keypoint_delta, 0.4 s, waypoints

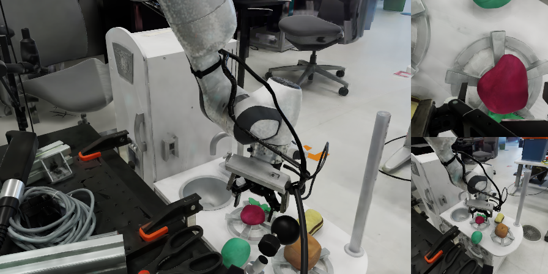R 119 616 718, -15 99 -4, -87 -11 48, 87. Camera 663, 0 49 87, 100 0 0

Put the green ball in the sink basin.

R487447466498497481514504521
